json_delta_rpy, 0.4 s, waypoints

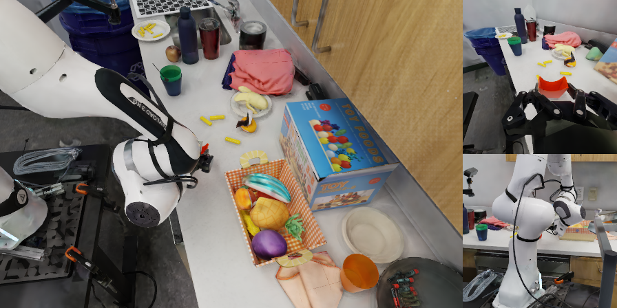R 501 118 89, 29 83 -47, 94 -33 -1, 73. Camera 539 -469 800, 8 62 -78, 99 -12 0

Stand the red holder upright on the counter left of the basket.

{"arm": {"position": {"x": 7.0, "y": -2.1, "z": -1.2}, "rotation": {"roll": 0.9, "pitch": -0.8, "yaw": -0.3}, "grip": 0.37}}
